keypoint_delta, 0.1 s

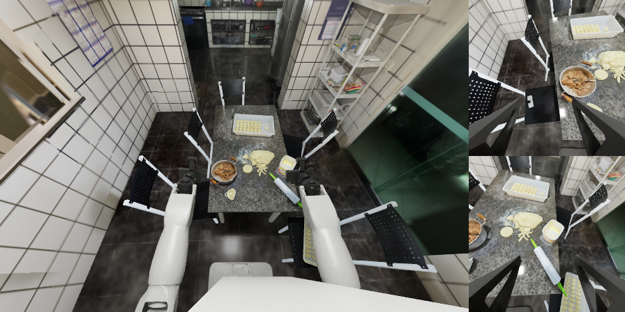R 347 721 430, 7 61 79, 99 -13 1, 89. L -219 732 438, -5 62 78, 99 11 -2, 89. Base. Camera 1050, 0 80 59, 100 -1 0

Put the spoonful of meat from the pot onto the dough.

R500500500 L500500500500500500500500500 B509504500
